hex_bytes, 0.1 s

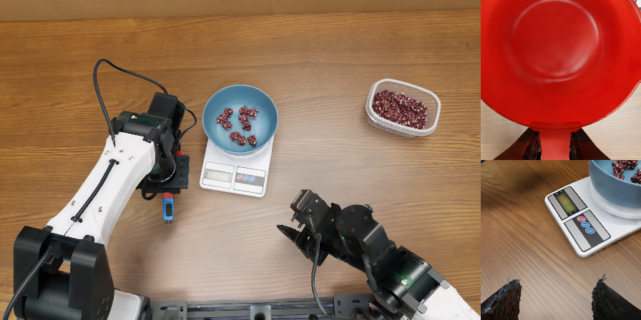R 90 774 153, -65 59 48, 59 0 81, 44. L -156 803 226, -1 100 -6, 100 1 1, 19. Camera 913, -1 94 33, 100 1 0

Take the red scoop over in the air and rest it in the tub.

8008008008008008008437BA8727F97FB7DF735F06
